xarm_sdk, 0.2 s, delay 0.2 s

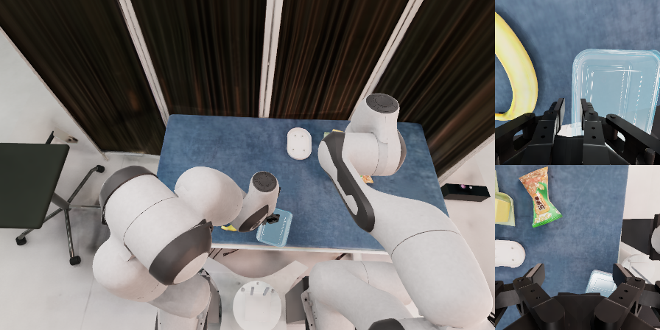R 336 -258 318, 1 -1 -100, -100 1 -1, 85. L 252 -14 74, -1 -1 -100, -27 -96 1, 21. Camera -108 41 1160, 48 0 -88, 1 -100 1
right.set_servo_cartesian([336.3, -258.4, 318.3, -179.2, -0.7, -90.8])
right.set_gripper_position(849)
left.set_servo_cartesian([252.4, -14.4, 74.5, 179.3, 0.3, -15.8])
left.set_gripper_position(207)

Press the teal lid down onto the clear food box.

left.set_servo_cartesian([251.8, -13.7, 93.4, 179.3, 0.3, -15.9])
left.set_gripper_position(206)
